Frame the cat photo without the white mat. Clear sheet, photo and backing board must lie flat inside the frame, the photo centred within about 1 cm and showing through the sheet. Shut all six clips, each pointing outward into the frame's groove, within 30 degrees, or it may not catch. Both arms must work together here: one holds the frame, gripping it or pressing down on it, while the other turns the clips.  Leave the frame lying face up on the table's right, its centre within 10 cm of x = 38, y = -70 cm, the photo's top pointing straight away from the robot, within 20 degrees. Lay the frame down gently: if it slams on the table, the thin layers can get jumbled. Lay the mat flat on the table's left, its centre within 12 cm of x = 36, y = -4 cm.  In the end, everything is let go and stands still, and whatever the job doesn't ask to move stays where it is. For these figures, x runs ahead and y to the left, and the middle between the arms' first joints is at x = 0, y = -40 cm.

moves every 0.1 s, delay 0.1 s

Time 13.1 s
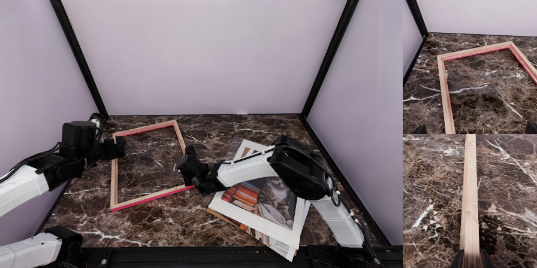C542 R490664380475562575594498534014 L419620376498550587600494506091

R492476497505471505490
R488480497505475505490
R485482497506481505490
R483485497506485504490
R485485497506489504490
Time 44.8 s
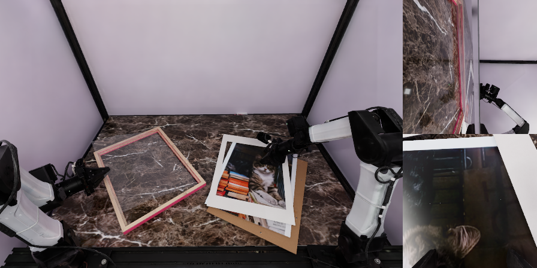C542 R568666397444577530548501588070 L412648367572515568511401511002

R499462508510499500500 L501520497497500505498
R498448510513499500500 L502519498497501506498
R498435513518499502500 L503521497497501506498
R497434514519498503500 L503519497497500505498
R496436514519498503500 L504519497497500504498
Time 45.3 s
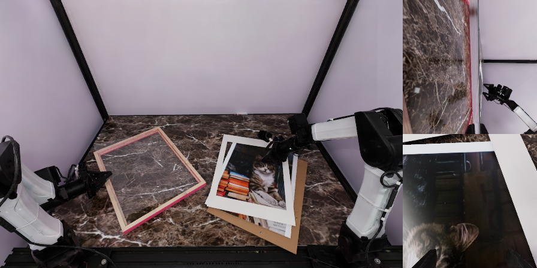C542 R569658397446577534548495587070 L412654367571521567517402513002

R496444512517498503500 L506518498496500504498
R503455503510505502491 L508518500496500505498
R510459495506511501491 L509516501497500505498
R515462488502517500485 L506511500498500504498
R518463487499521500491 L504507498
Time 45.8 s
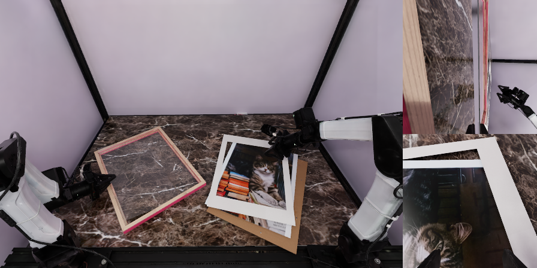C542 R571651394450577540554491584058 L414659368570528566523404516002

R520465488498524500485 L502504497
R521469487497525500490 L502504496
R521472485496525500485 L502504496
R522473485496525500491 L502503496
R522473485496525500485 L502503496
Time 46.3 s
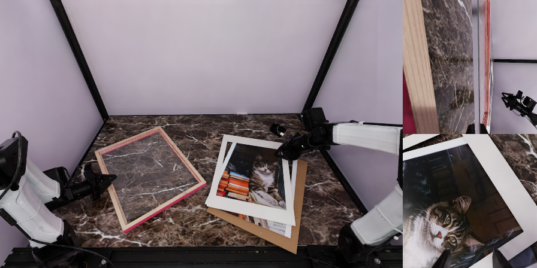C542 R579648386466583543574496567036 L414660368570528566523404516002

R522473484496526500490 L502503496
R522474483496526500485 L502502497
R522475482496526500491 L502501497
R521476483497524500486 L502501498
R519478485497522500491 L502500498
